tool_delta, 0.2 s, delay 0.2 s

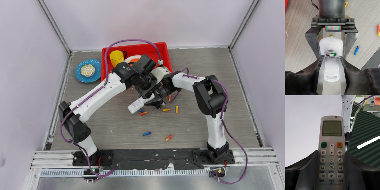R -21 773 418, -86 10 -51, 51 0 -86, 47. L 0 722 428, 41 87 27, 52 2 -85, 26. Camera 947, -3 86 50, 100 4 0

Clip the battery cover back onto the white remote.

R500500500500500500489 L500499502500500500490
